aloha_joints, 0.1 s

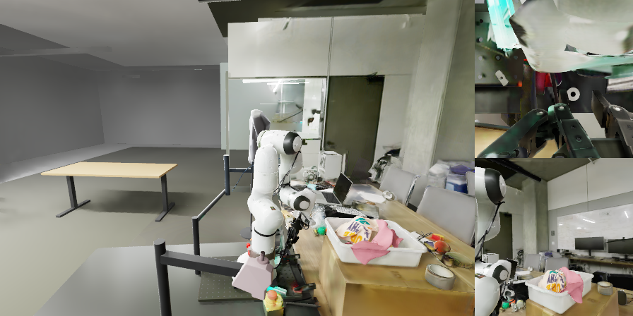R joints 16 1 27 -162 15 143 29, 174 202 151, -34 -10 -94, -6 99 -9, 25. Camera -115 -976 913, -1 98 -20, 100 1 0
[0.285, 0.020, 0.480, -2.835, 0.269, 2.494, 0.503, 0.29]

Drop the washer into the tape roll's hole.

[0.282, 0.043, 0.475, -2.817, 0.250, 2.479, 0.492, 0.30]
